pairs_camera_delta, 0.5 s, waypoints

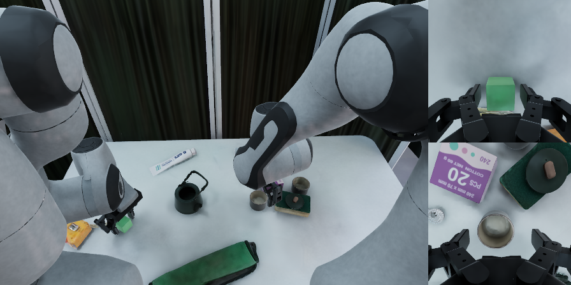R 147 161 877, 5 74 67, 54 55 -64, 85. L -280 245 861, 3 74 68, -55 58 -60, 54. Camera 781, -3 -73 -68

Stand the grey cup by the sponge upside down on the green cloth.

R: position x=-3 y=+20 z=+24 rotation rx=+0.3 ry=+0.2 rz=+1.0 | L: rotation rx=+0.0 ry=+0.0 rz=-0.1 grip=+31
